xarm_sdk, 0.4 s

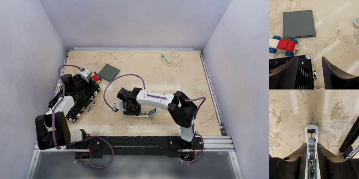R 183 -13 48, -1 11 -99, 100 0 -1, 19. L 356 261 131, 73 -56 -39, -61 -79 1, 49. Camera -135 4 957, 47 0 -88, 0 -100 0
right.set_servo_cartesian([182.6, -12.8, 47.6, -179.2, -6.2, 89.8])
right.set_gripper_position(190)
left.set_servo_cartesian([356.5, 260.8, 131.2, 178.2, -66.9, -35.9])
left.set_gripper_position(481)

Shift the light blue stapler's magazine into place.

right.set_servo_cartesian([183.6, -10.7, 56.5, -180.0, -10.5, 89.8])
right.set_gripper_position(194)
left.set_servo_cartesian([356.7, 260.6, 131.3, 178.3, -66.9, -36.1])
left.set_gripper_position(479)
